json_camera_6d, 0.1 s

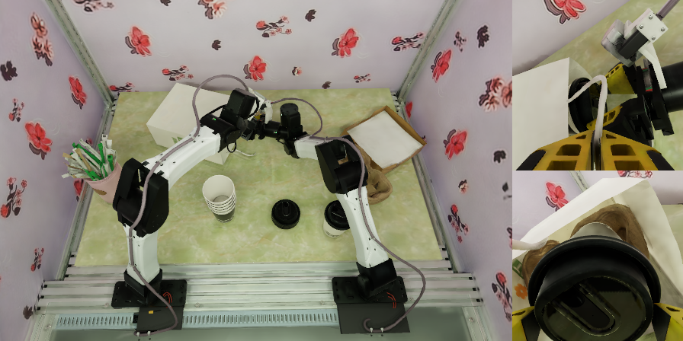R -45 -162 1120, -93 -22 31, 37 -39 84, 74. L -39 -163 992, 13 -32 94, 84 53 6, 4. Camera 965, 0 -51 -86
{"right": {"position": [-0.045, -0.162, 1.120], "rotation": [0.062, -0.894, -0.445, 0.373, -0.392, 0.841], "gripper": 0.074}, "left": {"position": [-0.039, -0.163, 0.992], "rotation": [0.520, -0.784, -0.340, 0.844, 0.532, 0.064], "gripper": 0.004}}

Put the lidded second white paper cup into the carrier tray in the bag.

{"right": {"position": [-0.049, -0.164, 1.130], "rotation": [0.066, -0.905, -0.421, 0.410, -0.360, 0.838], "gripper": 0.070}, "left": {"position": [-0.040, -0.157, 0.995], "rotation": [0.532, -0.786, -0.316, 0.838, 0.541, 0.065], "gripper": 0.000}}
